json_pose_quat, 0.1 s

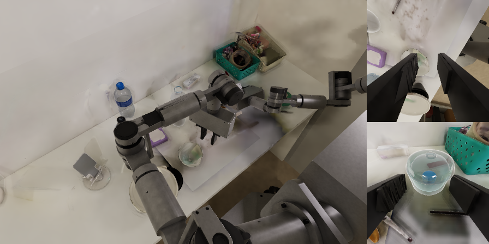R 516 -225 29, 85 -16 -50, -18 -98 1, 72. L 336 77 144, 0 0 -100, -94 -33 0, 32. Camera -4 467 952, 45 -36 -81, -63 -78 0
{"right": {"position": [0.516, -0.225, 0.029], "rotation": [0.048, 0.862, -0.077, 0.499], "gripper": 0.072}, "left": {"position": [0.336, 0.077, 0.144], "rotation": [0.000, -0.815, 0.580, 0.001], "gripper": 0.032}}

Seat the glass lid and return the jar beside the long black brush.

{"right": {"position": [0.496, -0.221, 0.038], "rotation": [0.051, 0.863, -0.078, 0.496]}, "left": {"position": [0.337, 0.077, 0.144], "rotation": [0.001, -0.815, 0.580, 0.001], "gripper": 0.030}}
